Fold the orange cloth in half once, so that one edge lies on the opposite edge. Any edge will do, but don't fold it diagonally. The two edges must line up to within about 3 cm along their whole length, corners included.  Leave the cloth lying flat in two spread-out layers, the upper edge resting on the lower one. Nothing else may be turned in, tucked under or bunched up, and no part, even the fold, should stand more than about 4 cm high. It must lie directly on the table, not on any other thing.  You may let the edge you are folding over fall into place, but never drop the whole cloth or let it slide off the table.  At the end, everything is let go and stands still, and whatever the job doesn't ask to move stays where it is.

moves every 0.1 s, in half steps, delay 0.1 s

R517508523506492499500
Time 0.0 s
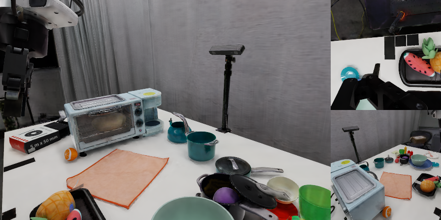C517 R433529332487593465447523581088e344442290

R533518548510486500500
R533518548510486500500
R540524560513482501500
R547526569515480501500
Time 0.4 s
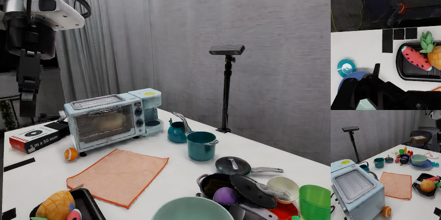C517 R437531337490594467443522579088e347441291

R553528580516476500500
R540520560513482501500
R541522562513482503500
R546526565515480503500
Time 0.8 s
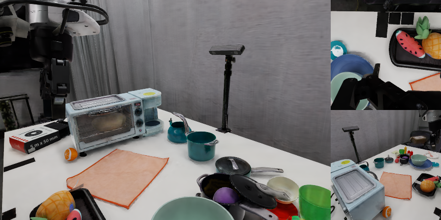C517 R443535346493596472436517575088e353441295

R552530576519476502500
R542524560515482501500
R543528562515482501500
R546530567515480501500
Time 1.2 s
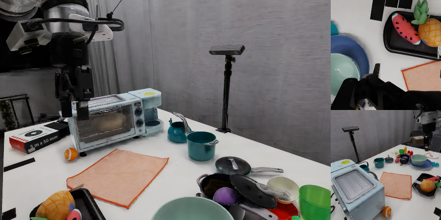C517 R449539355496598478429513570088e359441299

R552536576518476500500
R540528560515480501500
R542534560515480503500
R545538564515478503500
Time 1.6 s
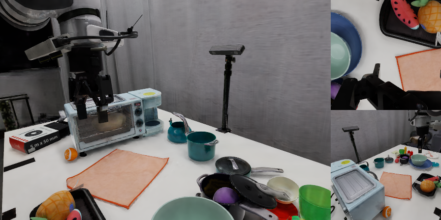C517 R455544364499599485423509563088e364442303

R549544571518476500500
R540534557515482501500
R540542557515482501500
R540544560515478501500
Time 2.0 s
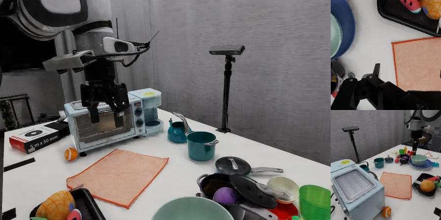C517 R460550373500600492417505556088e371444307

R543550564516476500500
R537542555514480499500
R531542546510488500500
R525538539506492501500
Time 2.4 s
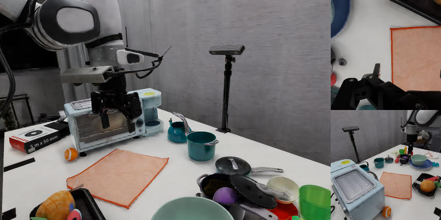C517 R465557379501600498413502549088e376446311

R521534536504496501500
R520528532
R517524529
R514520526
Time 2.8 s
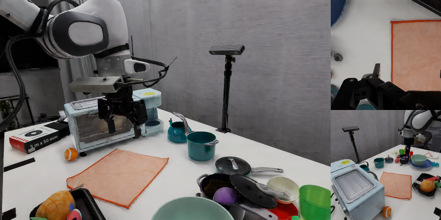C517 R468563384501600499412501547088e381448315

R514516524
R511514522
R511512520
R511512520
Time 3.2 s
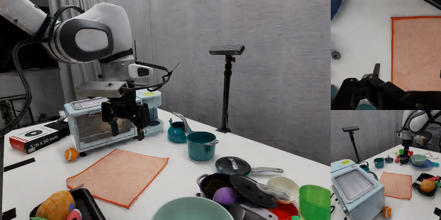C517 R469566386501600499411501546088e384450317

R508508517
R507504515
R505502511
R504498509
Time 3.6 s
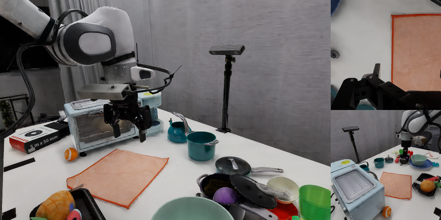C517 R470567387500600499411501546088e385451318

R502498510
R502498510
R502498508
R501500506
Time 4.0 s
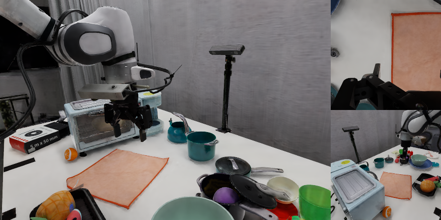C517 R470567388501600500411501546088e385451318

hold
hold
hold
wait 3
R512524509500498500460
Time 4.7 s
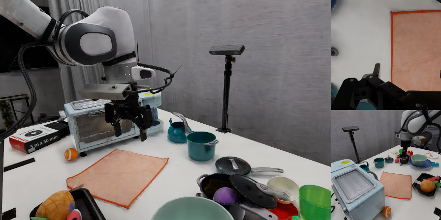C517 R470567389501600500411500546088e385451318

R523550521500498500460
R523550521500498500460
R529566526498498500461
R531572528498498500471
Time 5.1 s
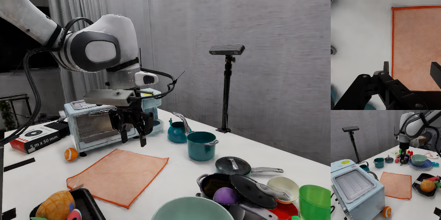C517 R472572391501600501411500546059e389454321

R536578531498498498482
R535586529498498498491
R535592527
R534592525
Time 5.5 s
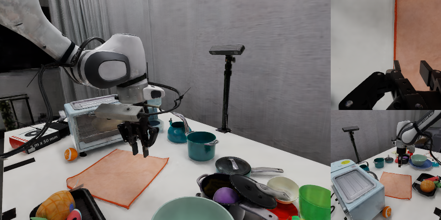C517 R476584395500600501411499546036e395460326

R528566516
R525558511
R522550507
R519546504
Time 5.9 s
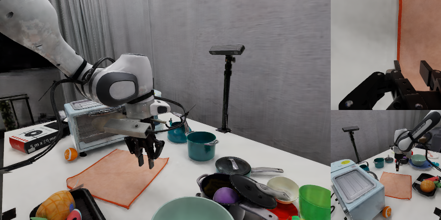C517 R478595398499600501411499546036e401467330

R515544503
R513534501
R510528500
R510522498
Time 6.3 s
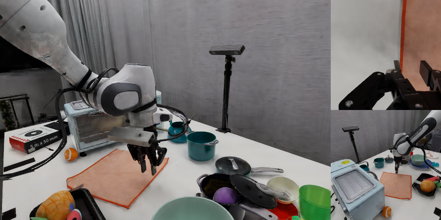C517 R479602399499600501411499546036e404471333

R510520498
R509520496
R507520496
R507520496
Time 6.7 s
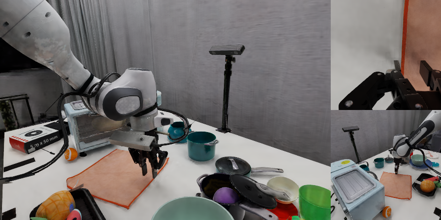C517 R480605400499600501411499546036e405473334

R507516494
R507510494
R507504494
R507500494
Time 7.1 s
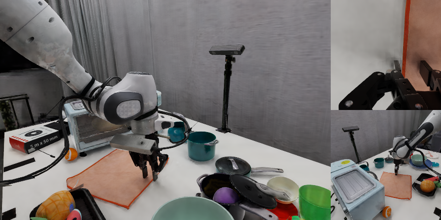C517 R480607400499600501411499546036e406474334

R505500495
R503500495
hold
hold
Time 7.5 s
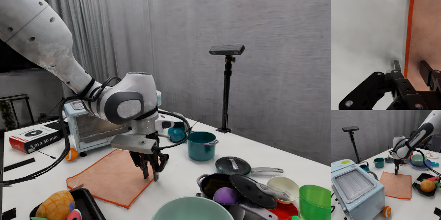C517 R481607399501600500411501545036e406474335

hold
hold
hold
hold
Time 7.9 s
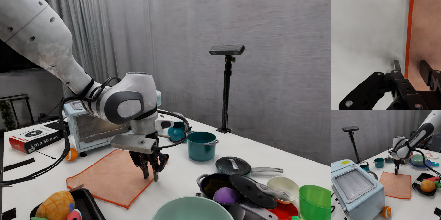C517 R481607399501600500411501545036e406474335

R500500498500498500464
R500500500500498500464
R500500500500498500467
R498500500500498500477
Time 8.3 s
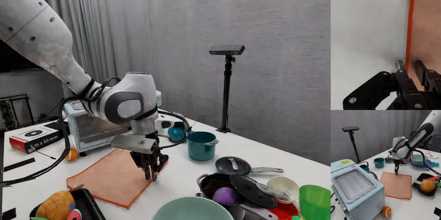C517 R481607399501600500411501545018e406474335

R498500500500498500487
R498500500500498500491
R500500500500500502491
R500500500502500502491
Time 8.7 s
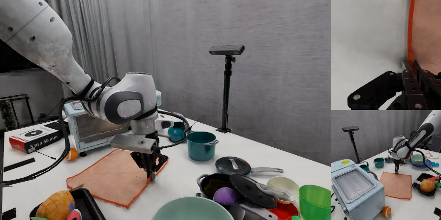C517 R481607399501600499411501545009e406474335

hold
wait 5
R497500503
R495500503
R495500503
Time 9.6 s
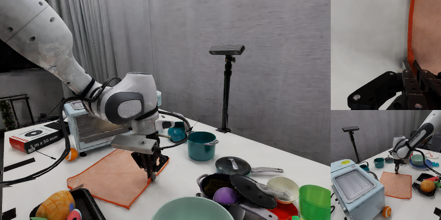C517 R481607399501600500411501545009e406474334

R496500501
hold
hold
hold
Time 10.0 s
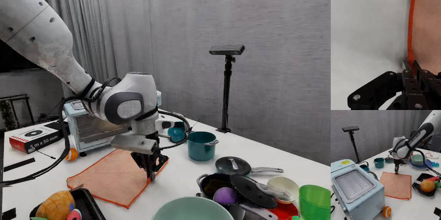C517 R481608399501600501411500545009e406474334

hold
R489476505
R480452511
R459420520
R440392524
R412380528
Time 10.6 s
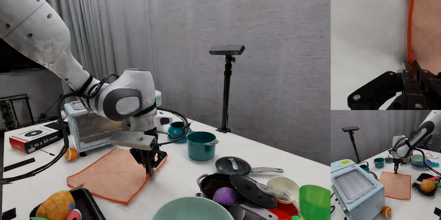C517 R480605401501600502410500544009e405473334

R392378531494504501491
R388400530494504501491
R391422525494506501491
R400440519494506501491
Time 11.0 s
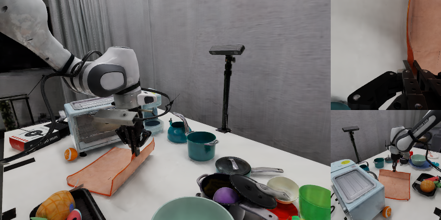C517 R467588410501600503409499542009e396463332

R431460505494506501491
R434472507497506503491
R429478512497506505491
R417480521497508507491
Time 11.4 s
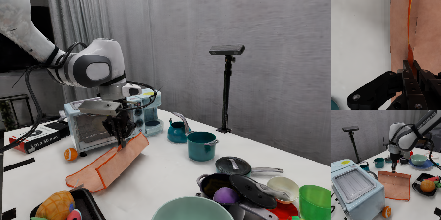C517 R455583414500600503409499542009e390459331

R432482516497508505491
R428490518497506507491
R426500519500506510491
R417508523501506512491
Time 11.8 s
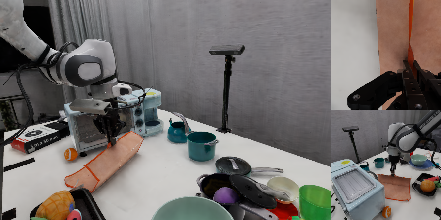C517 R445583419496600504409495542009e388458331

R417522525503506512491
R420536528502506510491
R425546531502506510491
R450538524501506506491
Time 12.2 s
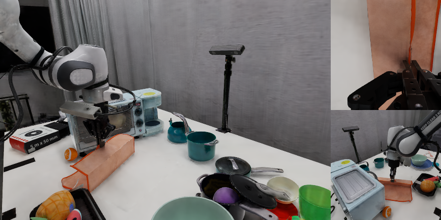C517 R433586423489599506410488542009e387458332

R462544523501506504491
R471546519501508504491
R475546518500508502491
R475544518498506502491
